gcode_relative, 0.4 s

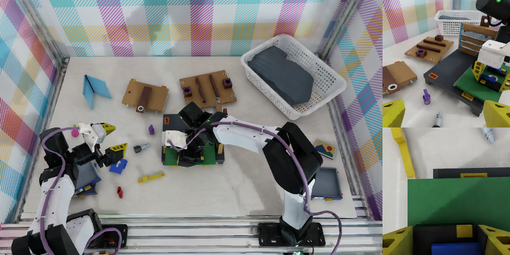R 255 39 71, -1 50 -86, 100 1 0, 52. L 259 224 188, 58 -78 -21, -80 -60 1, 69. Camera -159 -6 967, 50 1 -87, -1 -100 -1

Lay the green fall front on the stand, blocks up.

T1 G91 G1 X-0.3 Y0.5 Z0.4 A0.0 B-0.3 C0.1 S11.4
T2 G91 G1 X0.0 Y0.0 Z0.0 A0.0 B0.0 C0.0 S69.5
